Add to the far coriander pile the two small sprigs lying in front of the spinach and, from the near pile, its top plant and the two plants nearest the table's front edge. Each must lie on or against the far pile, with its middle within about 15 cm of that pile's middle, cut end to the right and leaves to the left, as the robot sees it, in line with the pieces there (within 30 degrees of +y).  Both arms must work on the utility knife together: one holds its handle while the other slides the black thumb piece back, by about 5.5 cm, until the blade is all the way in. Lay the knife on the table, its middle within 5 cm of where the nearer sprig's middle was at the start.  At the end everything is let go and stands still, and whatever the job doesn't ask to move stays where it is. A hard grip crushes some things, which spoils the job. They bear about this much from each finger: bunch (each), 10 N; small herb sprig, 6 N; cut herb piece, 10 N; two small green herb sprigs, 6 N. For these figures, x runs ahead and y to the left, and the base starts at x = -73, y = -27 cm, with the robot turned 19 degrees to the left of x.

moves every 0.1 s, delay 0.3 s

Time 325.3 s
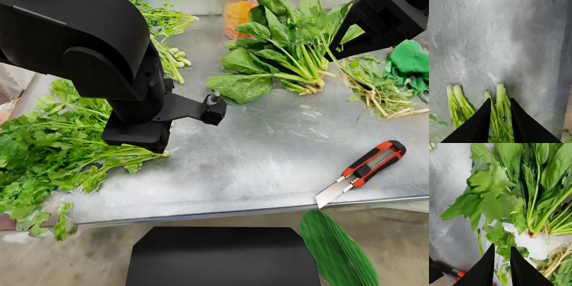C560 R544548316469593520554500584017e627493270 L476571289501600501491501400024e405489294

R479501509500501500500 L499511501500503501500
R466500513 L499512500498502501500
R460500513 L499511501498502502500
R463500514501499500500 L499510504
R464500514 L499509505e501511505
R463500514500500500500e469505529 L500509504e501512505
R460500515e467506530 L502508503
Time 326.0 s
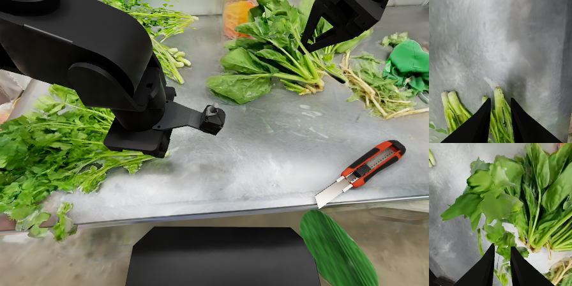C560 R534549322470593521556500583017e619492280 L476574289501600500487500401024e405491295

R474501509 L502504506
R476499511502500500500 L501504506
R471497515 L501505506
R460499516502500500500 L501507505
R471500509 L500505505
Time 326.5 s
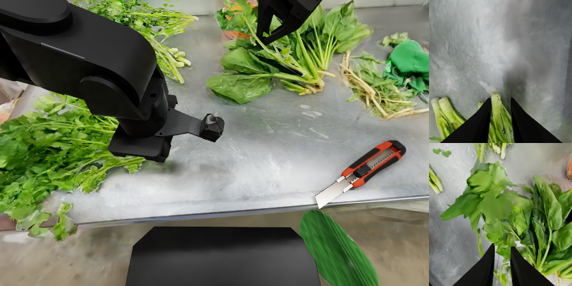C560 R519549327469593519556502583017e607493291 L476578288500600499486499401024e405495296

R475500509 L500505504
R471499514501501500500 L500505505
R460499516e462508519 L500507504e500509503
R471500508e473508514 L500506504e500508503
R474501510 L501504503
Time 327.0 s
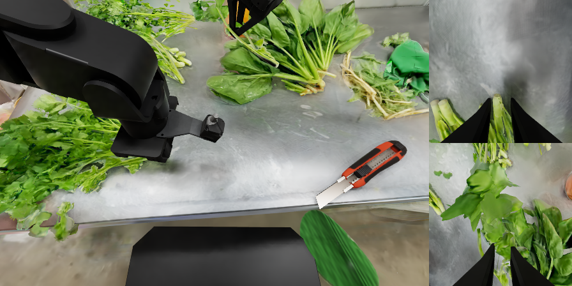C560 R508549334470593522559500581017e595492298 L476579289500600500486500401024e405496296

R471499514501502500500 L501502505
R461500516 L500502505
R471501507 L500502505
R475501509 L501502505500499500481
R471500514501501500500 L500502504500499501481
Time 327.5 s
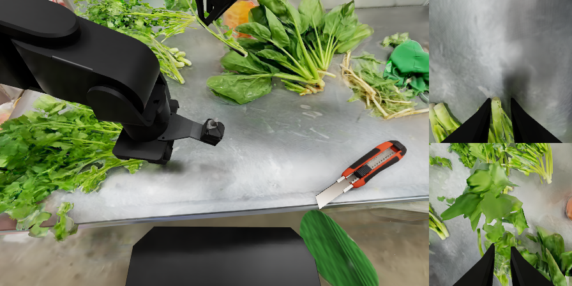C560 R494548341470593522561501579017e582494305 L476580288499600500486500401024e405498297

R461500516 L500502503500499501492
R471501507 L500502503
R475501509501501499500e473507505 L500502503
R472501514 L500501503
R462502515 L500501503
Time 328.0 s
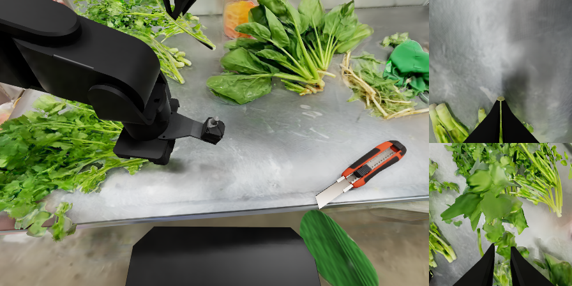C560 R479549346470593522561501579017e567494308 L476580289500600500486500401001e405498297

R463509510502500500500 L500501503
R471514512 L500501503
R484525508 L500501503
R492531504 L500501503
R497530500 L500501503
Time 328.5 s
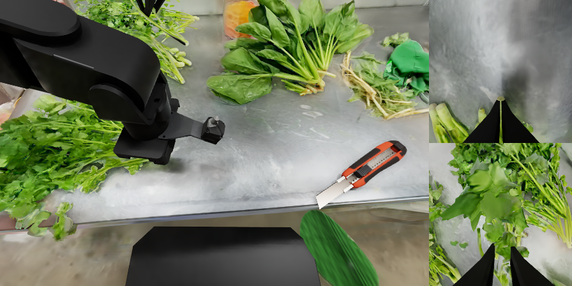C560 R467550352470593523562501578017e553498310 L476580289500600500486500401001e405498297

R497526499 L500501503
R495520498e496517502 L500501503
R495518498e496517502 L500501503
R494519495 L500501503
R494515498 L500501503
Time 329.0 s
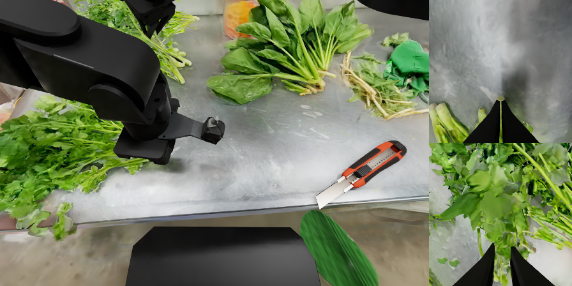C560 R464562354470593523563501577017e549505311 L476580289500600500486500401001e405498297

R494508498501499499517 L500501503
R495505498501499499517 L500501503
R494502497501498499510 L500501503
R495501497 L500501503
R495496498 L500501503
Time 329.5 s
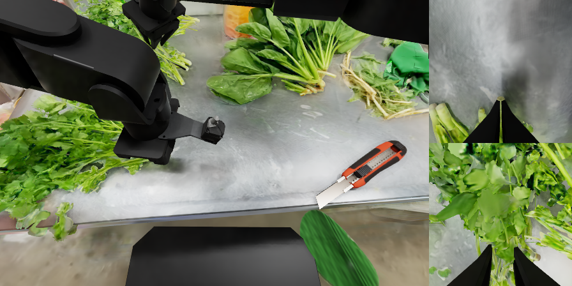C560 R465569354470593523564501577028e549510312 L476580289500600500486500401001e405498297

R495491497 L500501503
R496483499 L500501503
R496475500 L500501503
R496465501503499501500 L500501503
R495462500e501484498 L500501503
